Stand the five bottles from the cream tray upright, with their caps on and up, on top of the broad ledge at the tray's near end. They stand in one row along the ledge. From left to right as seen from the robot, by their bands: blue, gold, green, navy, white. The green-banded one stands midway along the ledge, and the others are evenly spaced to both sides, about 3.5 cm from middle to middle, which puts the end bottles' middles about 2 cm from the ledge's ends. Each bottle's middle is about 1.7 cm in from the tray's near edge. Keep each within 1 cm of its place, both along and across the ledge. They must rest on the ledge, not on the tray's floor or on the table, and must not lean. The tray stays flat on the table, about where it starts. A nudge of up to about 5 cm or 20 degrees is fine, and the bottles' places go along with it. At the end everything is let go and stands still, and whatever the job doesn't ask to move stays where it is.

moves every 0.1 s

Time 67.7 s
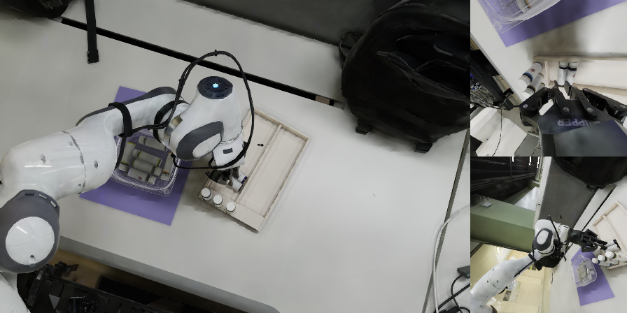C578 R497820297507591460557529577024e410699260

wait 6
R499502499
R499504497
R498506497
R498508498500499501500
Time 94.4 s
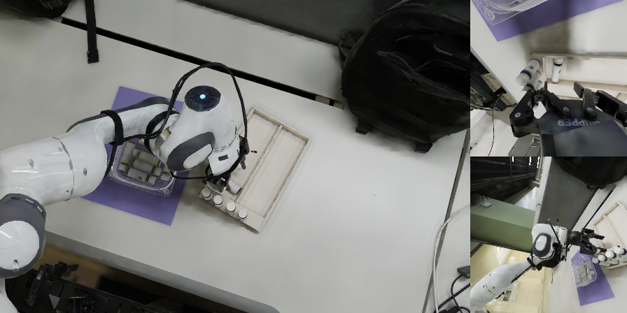C578 R499819297516593467554519582068e405696258

R498513505
R498514506
R499513507
R499514507
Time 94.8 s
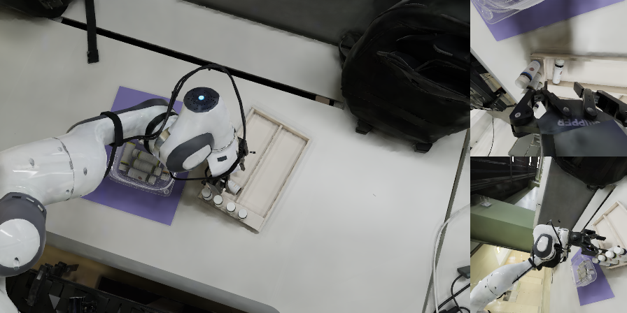C578 R499821297517593467553520582068e405697258

R499516508502501502500
R499516508503501502500
R500517509503501502500
R500518510503501503500
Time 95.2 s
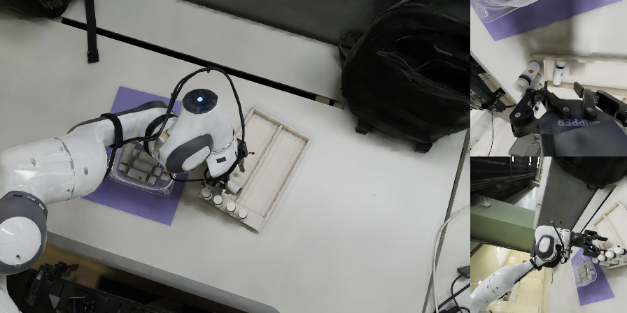C578 R499823296517592466553520582068e405699259

R500517510503501503500
R500518511503501503500
R500518512504501503500
R499517512504501503500
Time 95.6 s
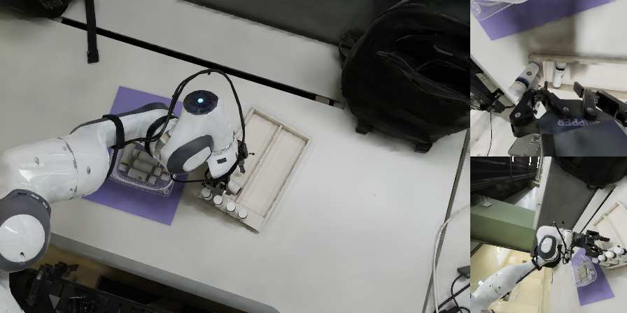C578 R499826296518592465553521582068e406700259

R499516512504502503500
R499515512504502503500
R499513512504502503500
R498512512504502504500
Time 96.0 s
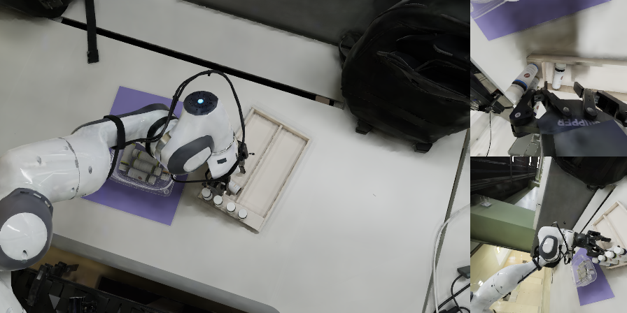C578 R499827296518592465553521582068e406701260

R498511512505502504500
R498510512505502504500
R498510512504502504500
R498510512504501504500
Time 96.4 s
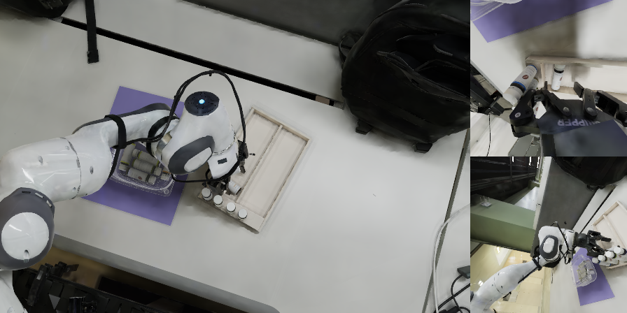C578 R499828297517593466554520582068e407702260

R499508510503501503500
R500505507502500502500
R500503503
hold
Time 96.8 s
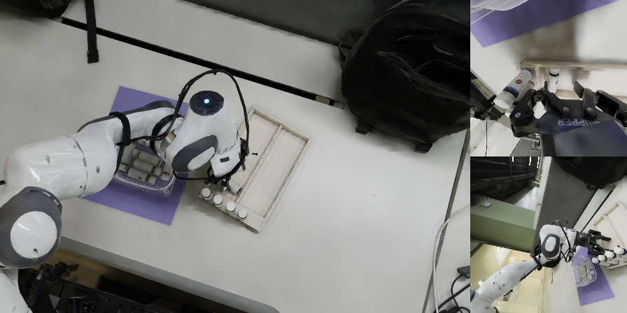C578 R499830299514594468555519581068e409702261

hold
hold
hold
hold
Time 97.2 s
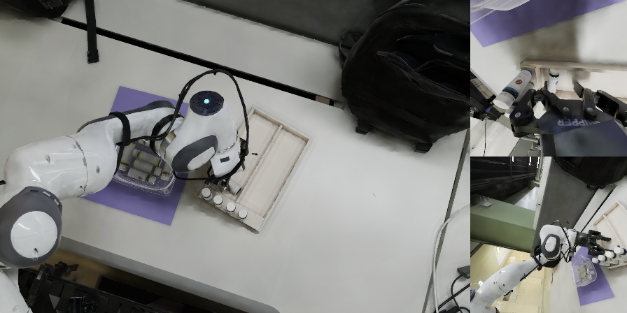C578 R499830299514594468554520582068e409703261

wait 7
R500499499
R501499498
R501499498
R501499498
R501499498500500500460
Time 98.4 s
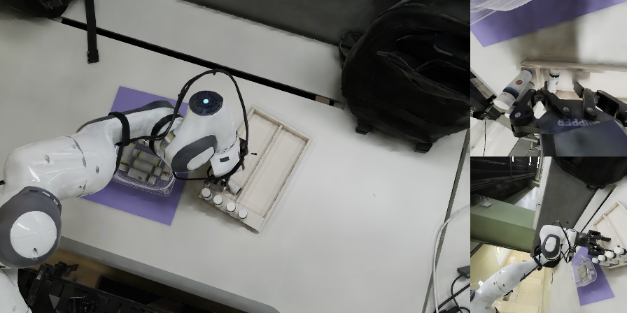C578 R499830299514594468553520582066e409702261

R500499499500500500460
R500499499500500500460
R499499500500500500460
R500499500500500500466
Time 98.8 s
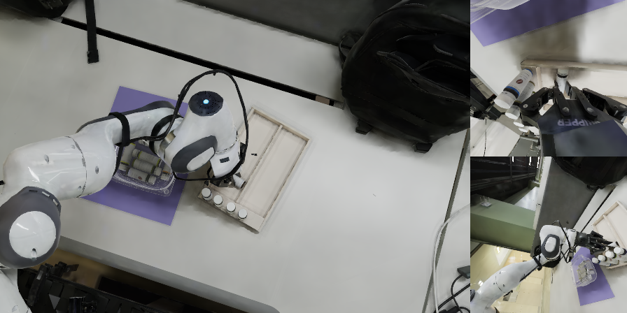C578 R499830299515594468554519582023e408702261

R500499500500500500476
R500499500500500500478
R500499500500500500478
R500500500500500500478
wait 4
R500496502
R499492503
R500485504
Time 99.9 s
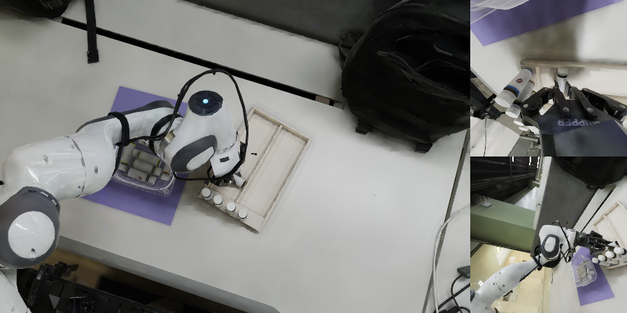C578 R499829299515594469554519582022e408702261

R499480504
R499474504
R497469503
R495474501499501503490
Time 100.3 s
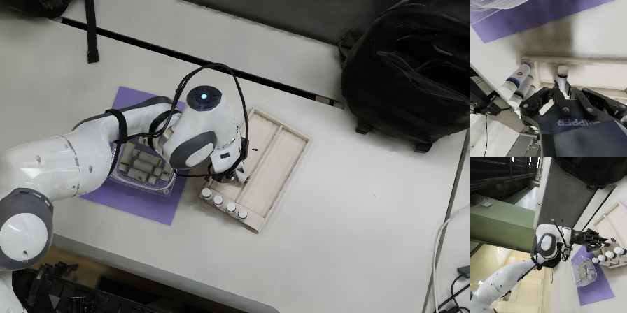C578 R501824301518594470554517583022e407701260

R494480499499501503490
R493488497499500504490
R493492495498500503490
R494494494498500503490
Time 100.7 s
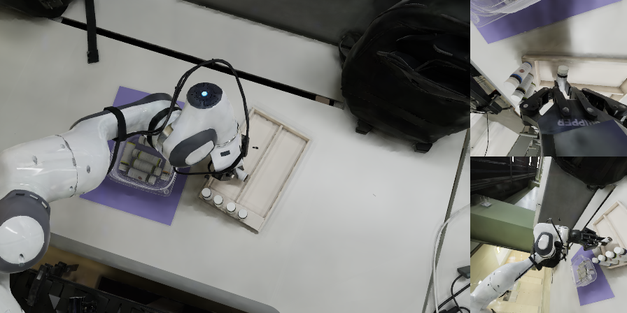C578 R501821302517594470554517583022e406699259

R494494495498500503490
R495493496498500503490
R495494498
R497497499
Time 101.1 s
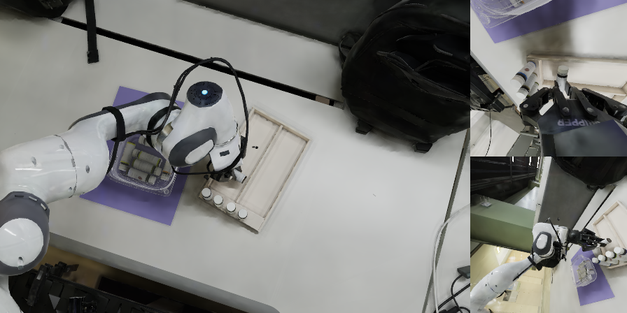C578 R499820300515594468553519583022e407698259

hold
R501502500
R501504501
R502503501
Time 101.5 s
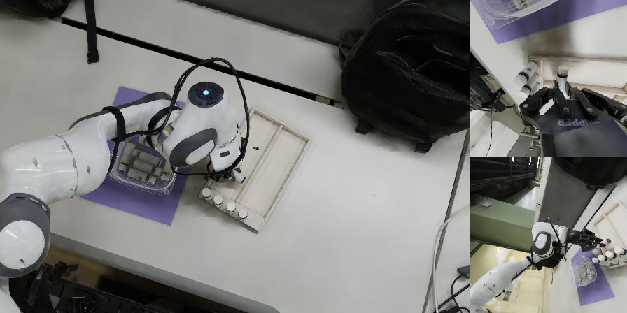C578 R499819300514594468553520582022e407696258

R502502502
R502501503
R502500504
R502500504
R502500504
R502501503
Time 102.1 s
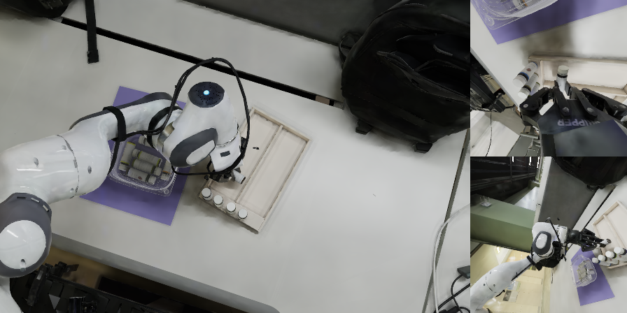C578 R499819300514594468553520582022e408696258

R502501502
R502501501
R502501500
R501501500
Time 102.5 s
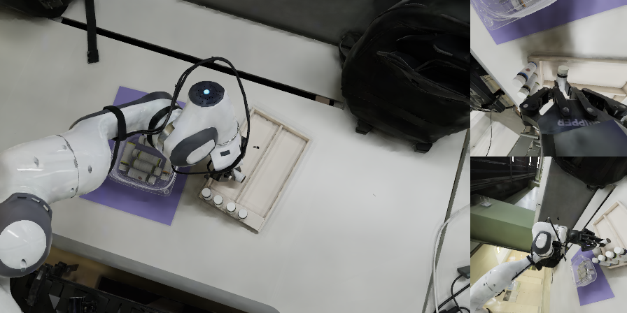C578 R499819301514594469554520582022e409696259

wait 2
R505501498502499504490
R509499495505499509490
R514497491509498516490
R516494490512497522490
R515491490516497527490
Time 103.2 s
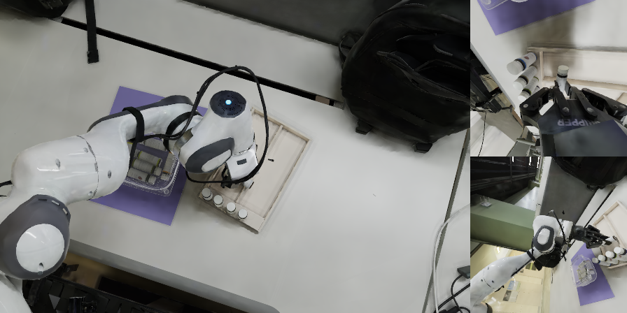C578 R505820296505596472550522584022e417694258

R512488491517497529490
R507486492517497530490
R504486493518497530490
R502487494518497530490
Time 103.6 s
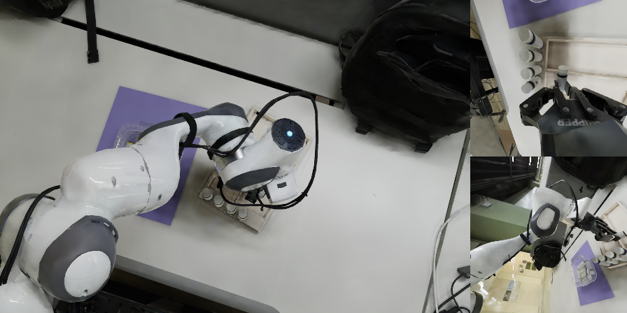C578 R512818290480597484543523587022e435688255

R502489493518497529490
R502490493518497528490
R503490493518497527490
R502490493518497527490
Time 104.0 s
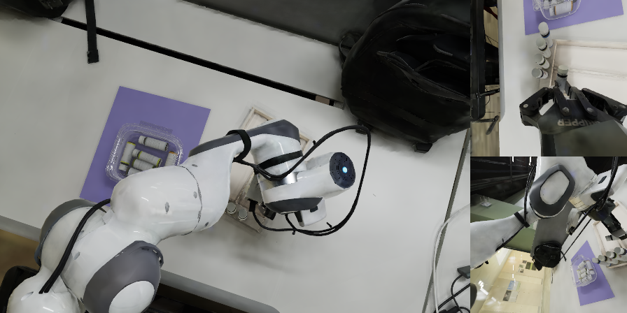C578 R515814284456590496536522591022e451688249

R502491493518497527490
R502493492518496527490
R503497490517496526490
R501501489517496526490
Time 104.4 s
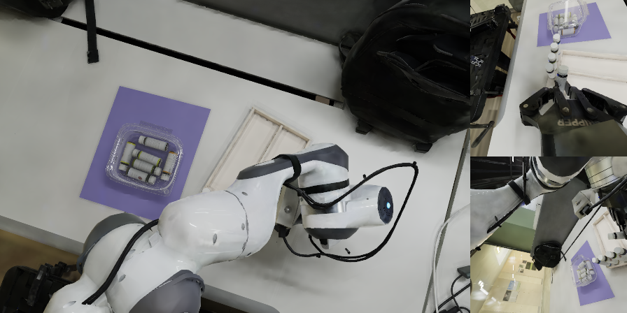C578 R517810277435576506529518594022e466691242

R499503489517496526490
R493505490518497526490
R489507491518497526490
R485511496518497526490
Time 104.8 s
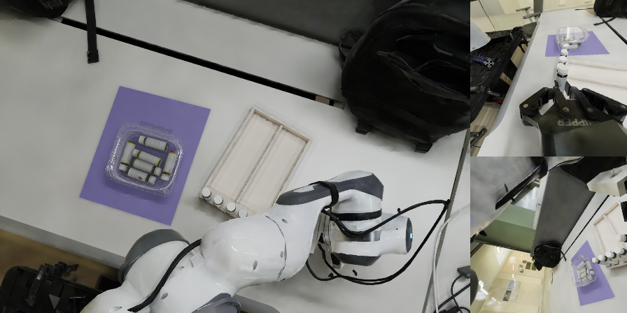C578 R516809270418556513524513596022e479701236

R482513501518497526490
R486513507515498519490
R488515510514498516490
R490513512512498514490
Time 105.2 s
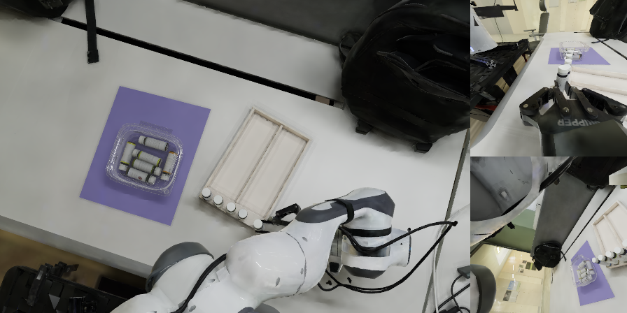C578 R513813267409539516520507598022e487712231

R491509513511498512490
R493510513510499509490
R495510511508500506490
R495509511507501505490
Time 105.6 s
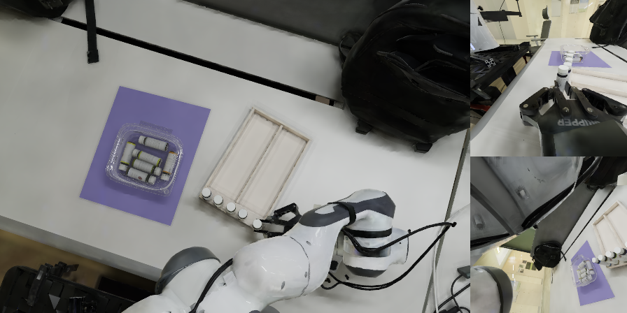C578 R512816268407533515518505598022e489719229

R495508511507501504490
R494508511507501504490
R494506511507501504490
R494505510507501504490
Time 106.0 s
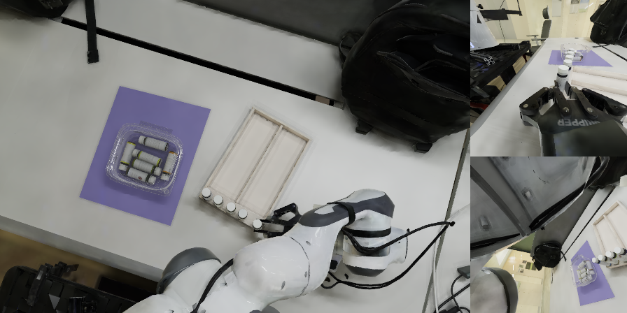C578 R512818268407533515518505598022e489721229

R494503510507501504490
R495502510507502504490
R494501510507502504490
R494501510507502504490
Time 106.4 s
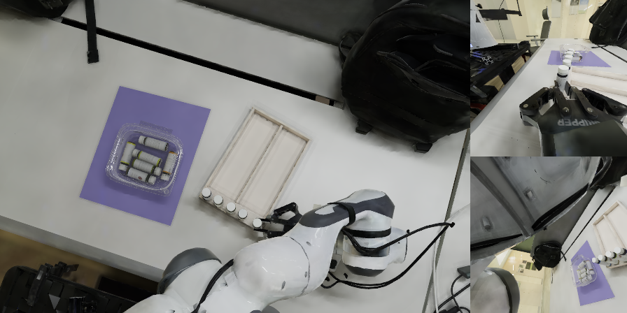C578 R512818269407532516518503598022e489722229

R495502507505501503490
R497502504503500502490
R499501502
hold
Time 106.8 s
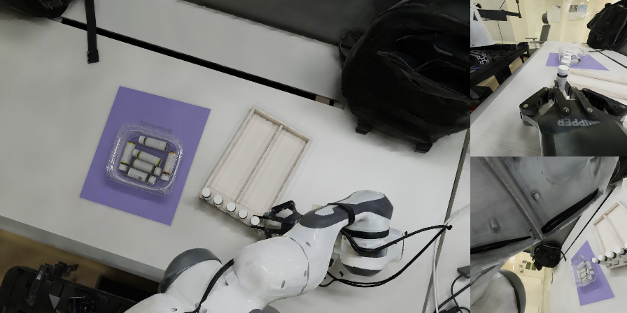C578 R510819271406529518519500598022e490724229

hold
R501499499
hold
hold
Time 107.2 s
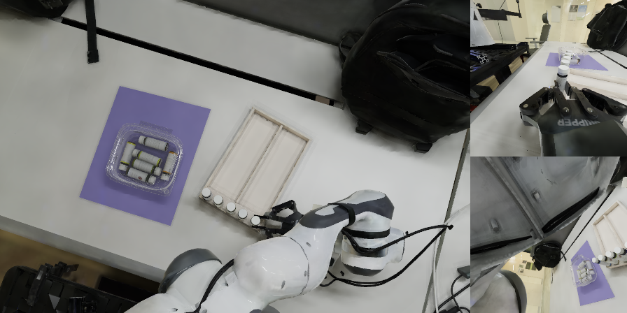C578 R511818271406529518519500598022e490725229

hold
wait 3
R499499500500500500522
R499499500500500500522
R499499500500500500522
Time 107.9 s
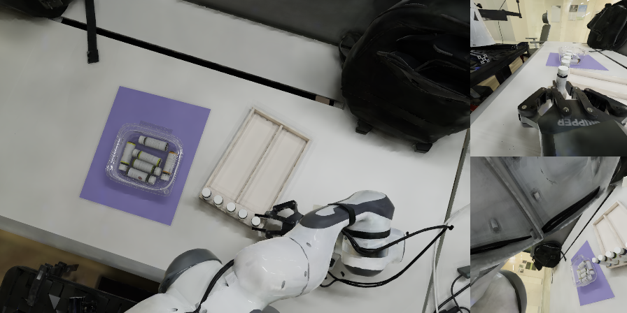C578 R511818270406529518519500598036e490725229

R499500500500500500513
hold
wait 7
R512485498
R525470496
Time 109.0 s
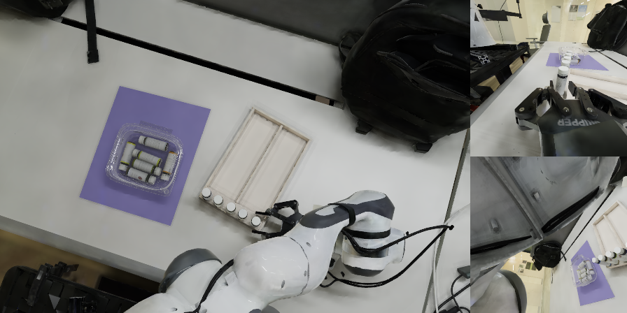C578 R511817270406529518518500598043e490724228

R527451496
R527437497
R520450499
R512468500
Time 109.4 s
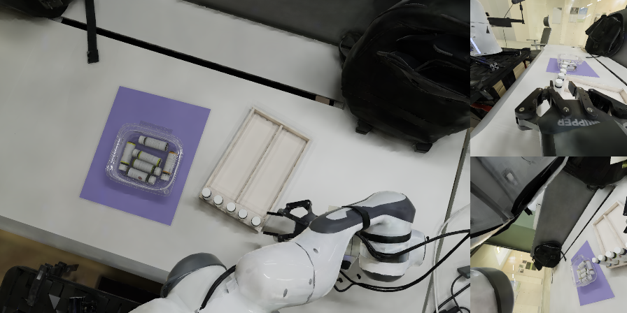C578 R518803269406529518518497598043e491719226

R505486500497501501500
R501498498497501501500
R500501498497501502500
R500501498497501502500
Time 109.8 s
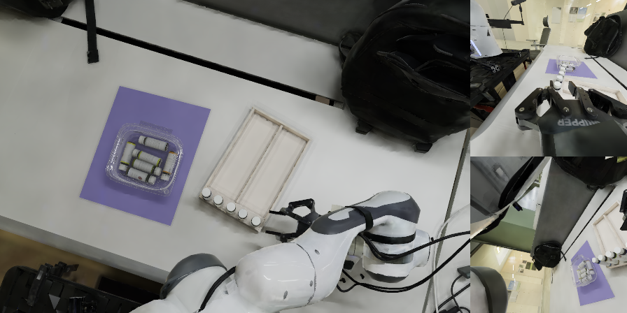C578 R518801269406530518519498598043e491718226

R501500499497501501500
R501500499
hold
hold
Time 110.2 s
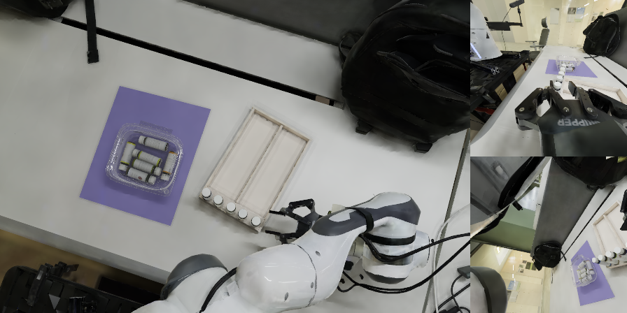C578 R518801269406529519520500598043e491718226

R501501498
R501501498
hold
hold
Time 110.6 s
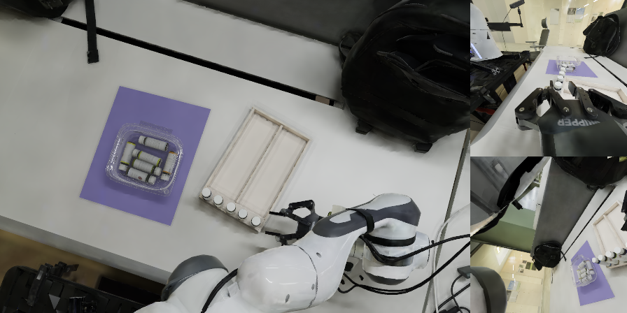C578 R518801269406528519520501598043e491718225

hold
hold
hold
hold
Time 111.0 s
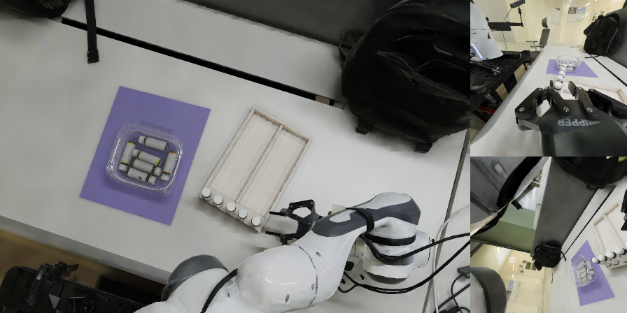C578 R518801269406529518519500598043e491718225

hold
hold
hold
hold
